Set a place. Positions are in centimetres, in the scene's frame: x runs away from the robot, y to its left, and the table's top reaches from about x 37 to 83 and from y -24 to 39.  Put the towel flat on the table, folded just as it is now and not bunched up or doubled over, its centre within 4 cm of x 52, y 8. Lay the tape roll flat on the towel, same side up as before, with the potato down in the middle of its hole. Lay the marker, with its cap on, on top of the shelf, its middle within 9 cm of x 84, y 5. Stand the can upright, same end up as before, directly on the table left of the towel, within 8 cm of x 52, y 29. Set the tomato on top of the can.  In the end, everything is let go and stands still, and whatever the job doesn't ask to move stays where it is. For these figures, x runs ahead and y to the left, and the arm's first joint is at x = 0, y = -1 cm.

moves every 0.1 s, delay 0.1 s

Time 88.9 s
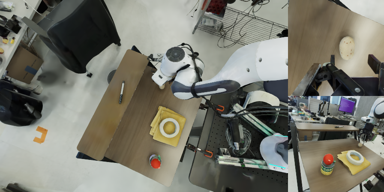C577 R528722322499600501600501498070e612584277

R497510499498497499500
R497510499498497499500
R498509499
R498506500
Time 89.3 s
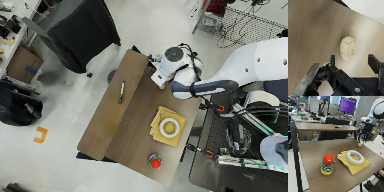C577 R528723322500600500600500499070e611585278

R499503501
hold
hold
hold
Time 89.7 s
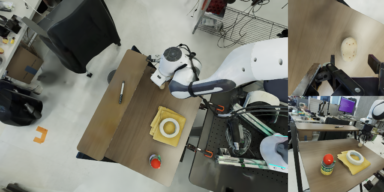C577 R527725322500600500600500500070e611587279

R501499499
R501499499
R501499499
R501499499
R501499499
R501499499
R501499499
R501499499
R501499499
R501499499
R501499499
R501499499
R501499499
R501499499
R501507500
R501514501500499500500
R500519502501498500500
R499522503
R497522505
